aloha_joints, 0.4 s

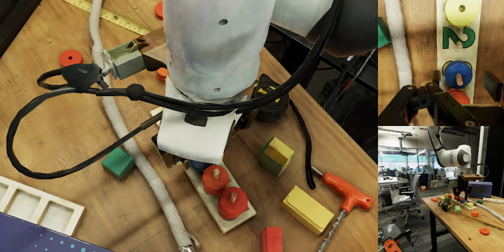R joints 1 21 7 -119 -3 139 -61, 579 72 35, -2 -2 -100, -94 34 1, 56. Camera 777 203 560, -36 -29 -88, -66 75 2
[0.010, 0.364, 0.114, -2.076, -0.053, 2.418, -1.066, 0.69]

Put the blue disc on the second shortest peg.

[-0.001, 0.382, 0.118, -2.074, -0.036, 2.447, -1.106, 0.68]
